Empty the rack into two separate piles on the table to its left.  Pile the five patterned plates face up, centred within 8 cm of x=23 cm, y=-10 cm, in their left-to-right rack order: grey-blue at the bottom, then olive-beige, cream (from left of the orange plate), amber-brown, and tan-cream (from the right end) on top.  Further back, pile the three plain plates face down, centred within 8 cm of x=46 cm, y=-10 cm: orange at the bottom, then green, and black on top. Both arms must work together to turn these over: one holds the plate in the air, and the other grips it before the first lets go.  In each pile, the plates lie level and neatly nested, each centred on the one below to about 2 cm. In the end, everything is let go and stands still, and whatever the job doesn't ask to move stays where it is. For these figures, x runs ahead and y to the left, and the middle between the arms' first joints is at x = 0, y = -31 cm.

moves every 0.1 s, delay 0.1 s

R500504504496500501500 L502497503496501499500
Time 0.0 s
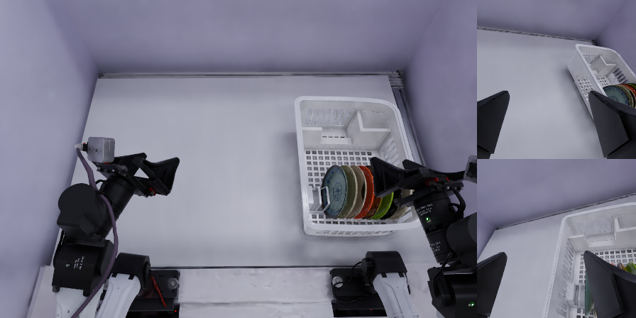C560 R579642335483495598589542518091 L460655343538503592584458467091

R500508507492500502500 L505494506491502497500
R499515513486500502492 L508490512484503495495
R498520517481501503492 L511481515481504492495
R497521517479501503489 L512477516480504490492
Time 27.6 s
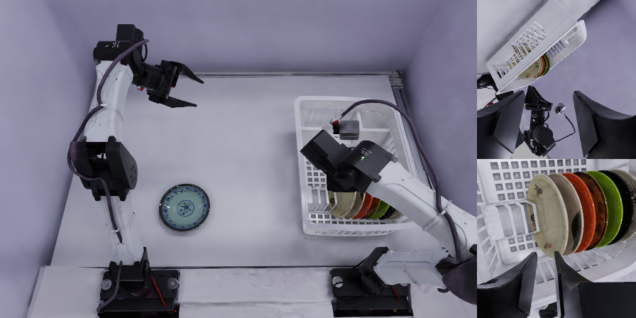C560 R570692347531578555595472485022 L475671401569569523531444577055

R522503500501501491500
R521502499501500491500
R520501499501500491500
R519499499501500491500
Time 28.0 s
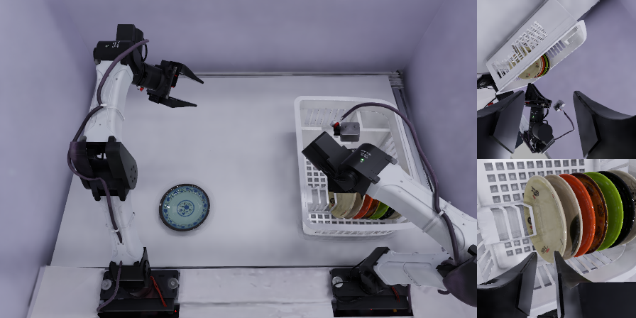C560 R571695348532577555594471485022 L475671401569569523531444577055

R518496498501501492500
R518495498501501492500
R518494497500501492500
R518494497500501492500
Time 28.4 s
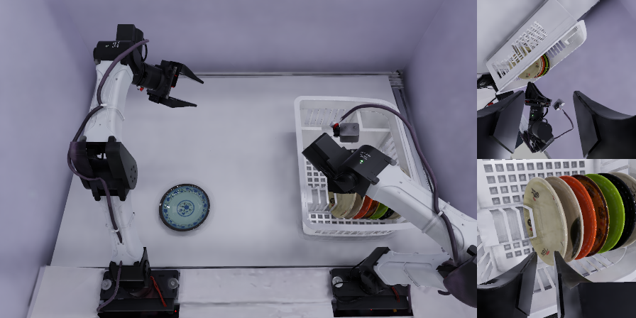C560 R572696349532576556594471485022 L475671401569569523531444577055

R518494496500501492500
R516495495500501493500
R513497495499500494500
R509500495498500495500
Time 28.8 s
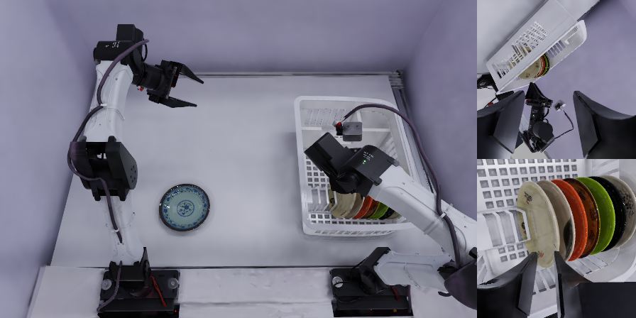C560 R574694349536574557593468484022 L475671401569569523531444577055

R505501497498500497500
R502502498
hold
R499501500
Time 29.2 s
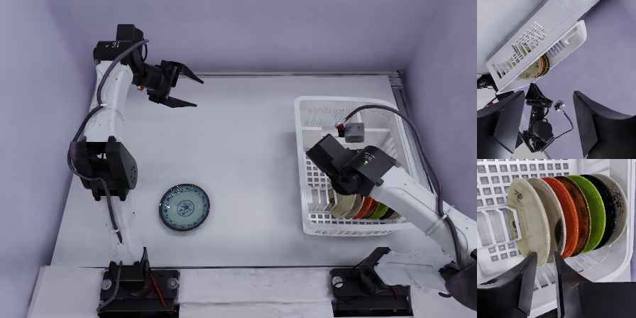C560 R577694348538573556592464484022 L475671401569569523531444577055

R498501501
R498501501
R498501501
R498501501
R498501501
R498501501
R498500501
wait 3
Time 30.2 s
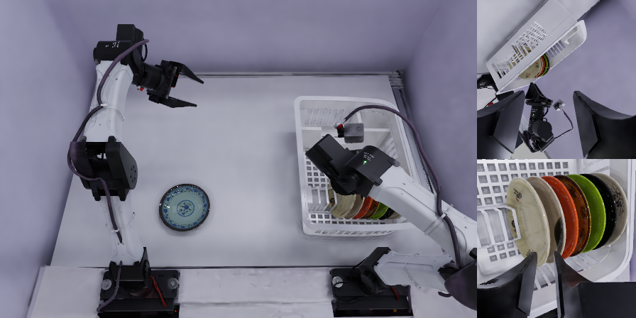C560 R577694348539574556592463484022 L475671401569569523531444577055

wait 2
R502507502
R505515504502501502500
R509524506502501500500
R510528506503500499500
R506522508504499500500
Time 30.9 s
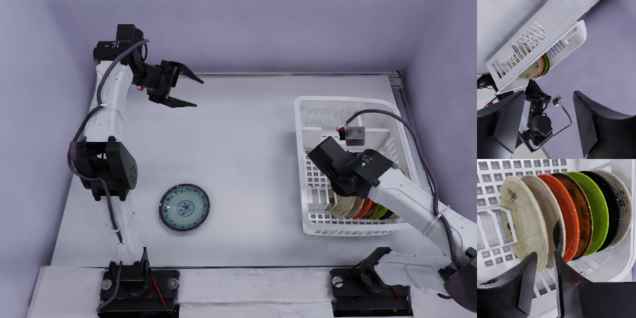C560 R579700348541573554591462482022 L475671401569569523531444577055

R503515509505499500500
R500506508505499500493
R499501507505499500493
R500499505504499500480
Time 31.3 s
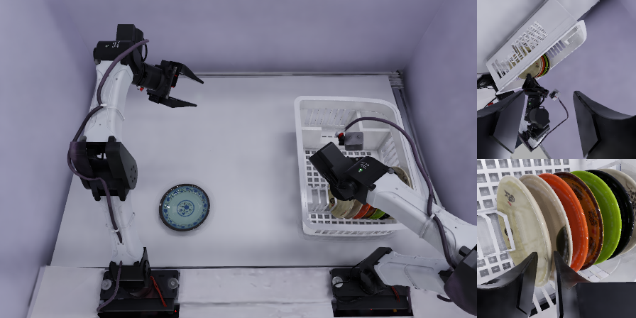C560 R580705349541573555591462482018 L475671401569569523531444577055

R502498503503499499485
R502498502502499499492
R501498502
R501498502
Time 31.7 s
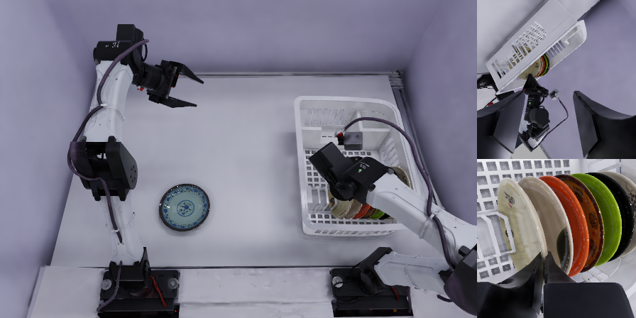C560 R580706350541572556591462483005 L475671401569569523531444577055

R501498502
R501498502
R501498502
R498494501501501496497
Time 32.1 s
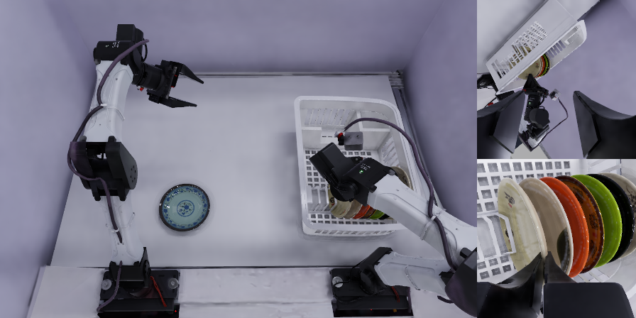C560 R580705350540572556591462483005 L475671401569569523531444577055

R495491501501501493497
R498479501500501492497
R501468500500501492497
R509453499501502495497
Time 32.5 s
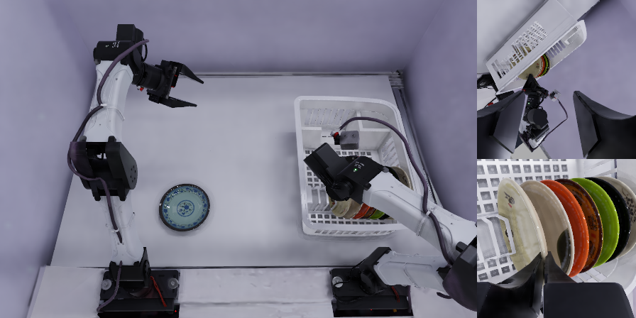C560 R580704351544570557589458483005 L475671401569569523531444577055

R515444497500502496497
R512435499500501500497
R507427501501500504497
R499424506502497507497
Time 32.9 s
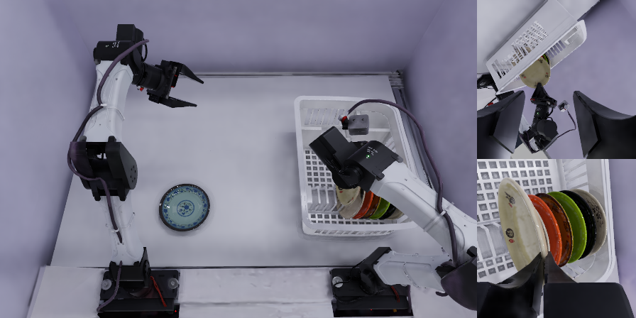C560 R581687353545567559589459479005 L475671401569569523531444577055

R493428510501495509497
R478441515500494512497
R465452519500493515497
R454472515498492517497
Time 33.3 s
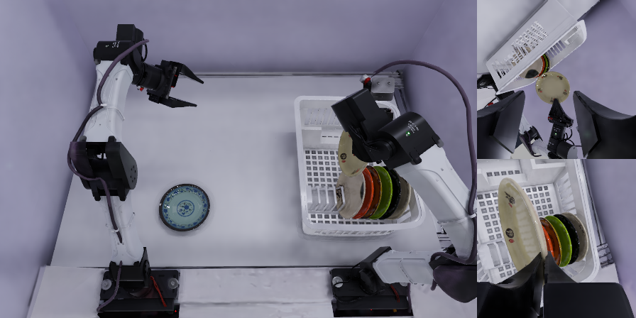C560 R579662359537564567593472476005 L475671401569569523531444577055

R450486509497492518497
R447496504497493518497
R456499500497495515497
R455503499498496516497
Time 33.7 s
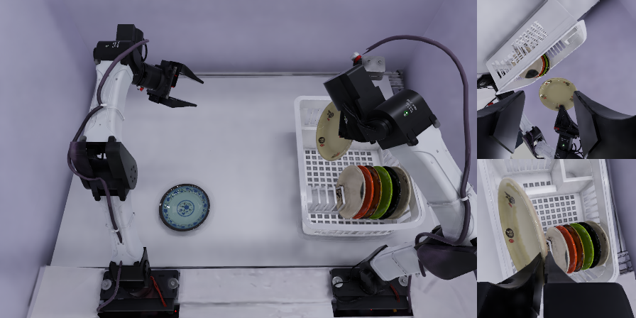C560 R567655365524567570597484481005 L475671401569569523531444577055

R453506497498497517497
R446508497498496519497
R452507499498497517497
R450509500498498518497
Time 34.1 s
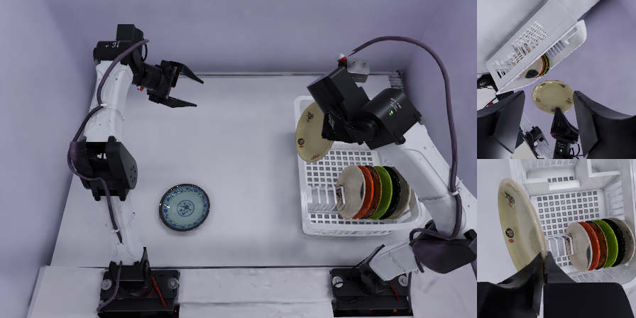C560 R556657364515570570599493485005 L475671401569569523531444577055

R448511499498498519497
R442513497498497520497
R449513497497497517497
R450518496496497516497
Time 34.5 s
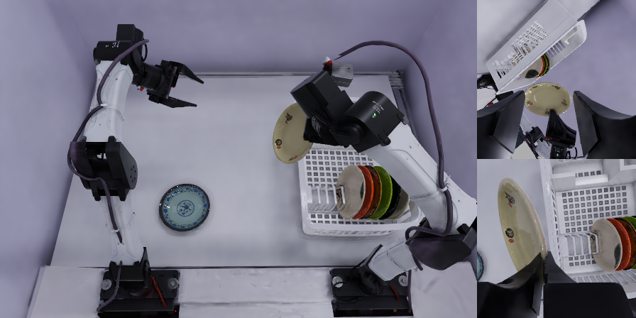C560 R545660364506571571599505487005 L475671401569569523531444577055

R449521495495498517497
R444524493495497518497
R450519493495497516497
R449519493495497517497
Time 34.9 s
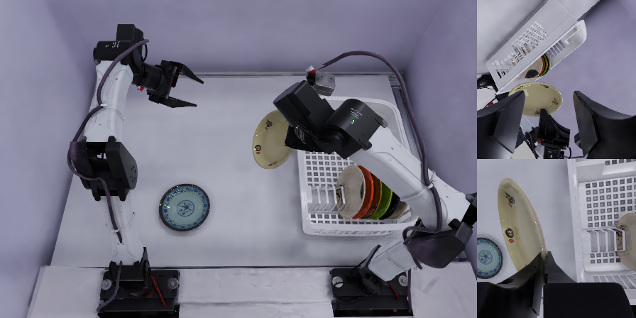C560 R534666363497573569598515488005 L475671401569569523531444577055

R449520493495497517497
R445524490495497518497
R451520491495497516497
R450520491495497516497
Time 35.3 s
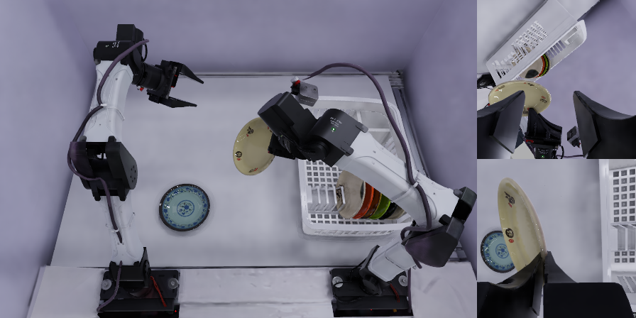C560 R524672361489574567597524490005 L475671401569569523531444577055

R449520490494497517497
R446524488494496518497
R452521488494496515497
R452522488494496516497
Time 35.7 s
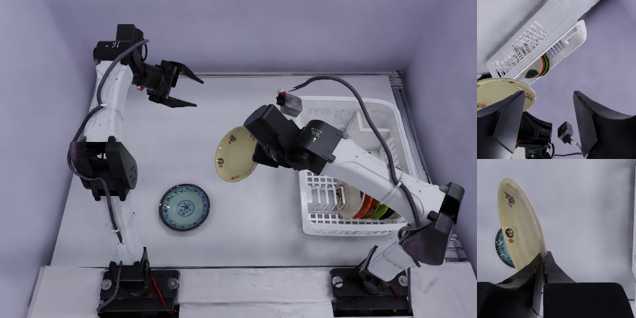C560 R514679359481574565594532490005 L475671401569569523531444577055

R451521488494496517497
R448526486493496518497
R453521487494496516497
R452522486494496517497
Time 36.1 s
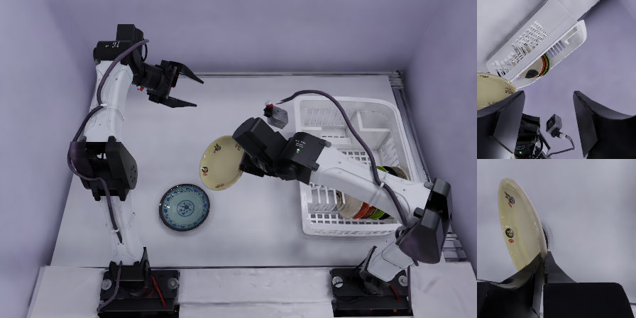C560 R504688356473574561591541491005 L475671401569569523531444577055

R452522486494495518497
R449525484493495519497
R454521486494495517497
R455522486494495518497
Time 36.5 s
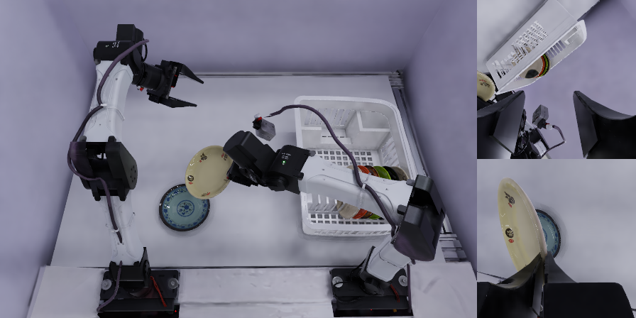C560 R496696354465573559587548491005 L475671401569569523531444577055

R455523485494495519497
R453526484493495521497
R457521485494495518497
R461520486494494519497
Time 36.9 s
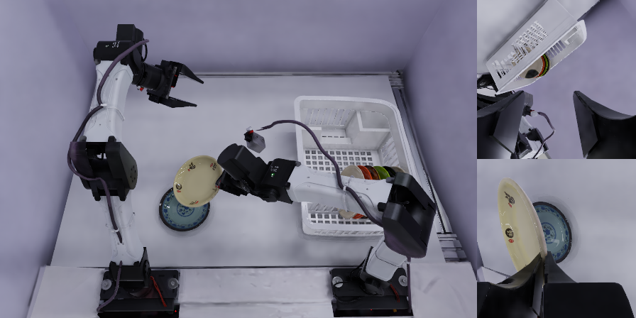C560 R489706352458571556582556491005 L475671401569569523531444577055

R466515488496495519497
R469513489496495519497
R471512489496495517497
R472508490496495516497
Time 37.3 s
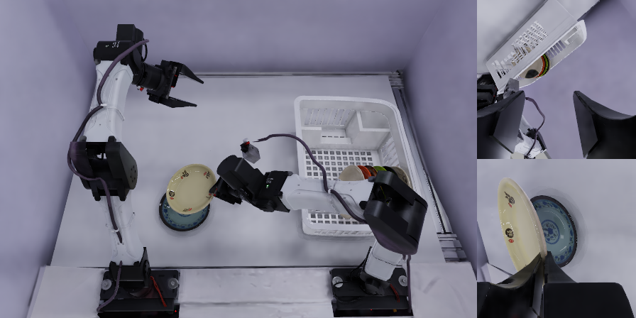C560 R485715351450568554577563491005 L475671401569569523531444577055

R474504490496495515497
R477502490497495513497
R480502491497495510497
R482503491497496508497
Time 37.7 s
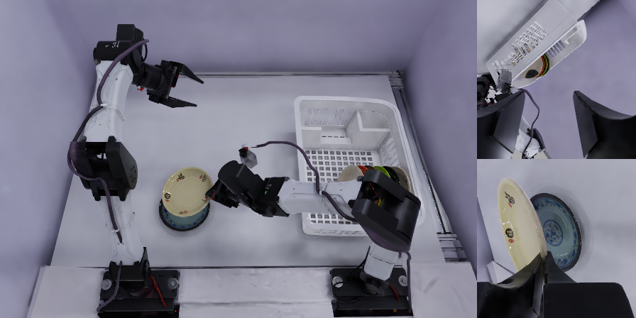C560 R482718350445565553572569491005 L475671401569569523531444577055

R484504491497496507497
R485506490497496507497
R487504490496496506497
R486501490496496506497
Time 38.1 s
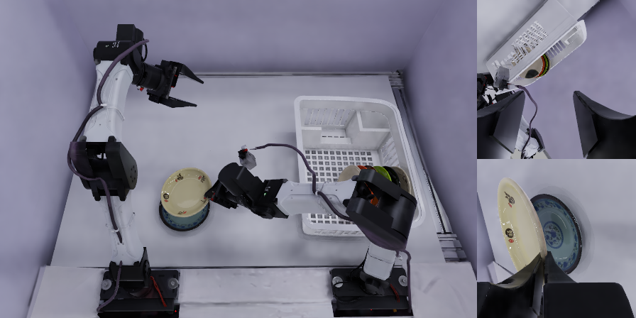C560 R481720350444564553571570491005 L475671401569569523531444577055

R486498490496496506497
R486496490497496506497
R486497490497495506497
R486497490497495506497
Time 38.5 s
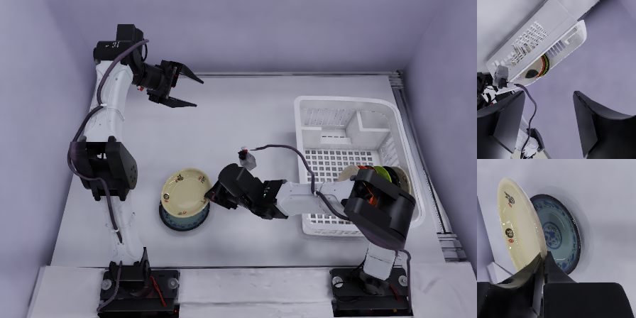C560 R481721350444563553571570491005 L475671401569569523531444577055

R488498490497496505497
R491498492497497503497
R495498496498498502497
R498498499
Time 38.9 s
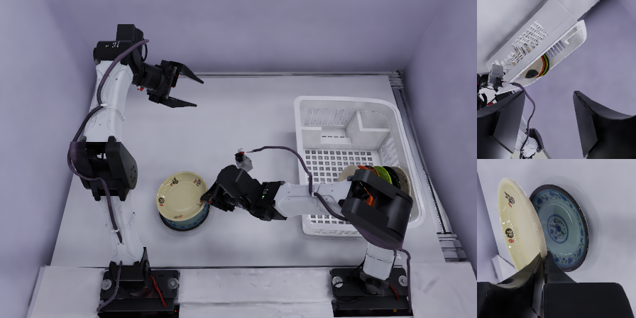C560 R478721348440563549568573491005 L475671401569569523531444577055

R499498502
R500498503
R500498503
R500498503
R500498503
R500498503
R500498503
R500499502
R499498501
R499498501
R499498501
hold
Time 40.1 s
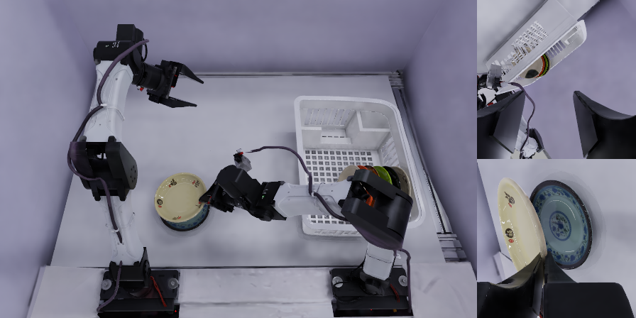C560 R477720347438562548567573491005 L475671401569569523531444577055

hold
R502502501
R502502501
R501513499
R501524497
R500533496
R502538495
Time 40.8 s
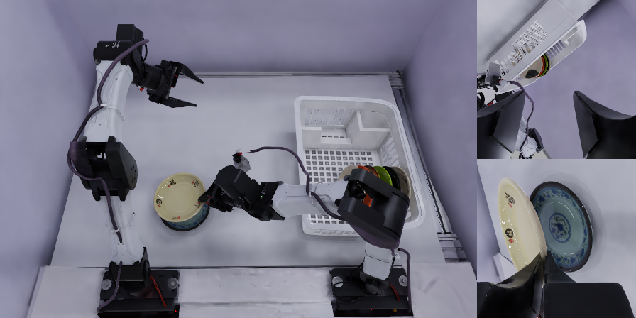C560 R476723348438562548567573491005 L475671401569569523531444577055

R504531495
R503522495
R501509496501500502514
R499503497502500503506
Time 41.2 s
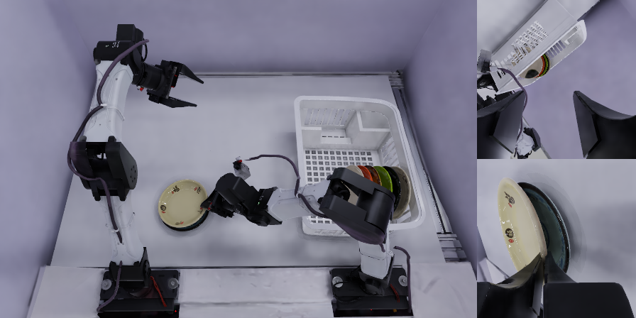C560 R477732348440564548569572491005 L475671401569569523531444577055

R499502496501500501513
R500503495500500500505
R506500493500500499510
R512495493499500499505
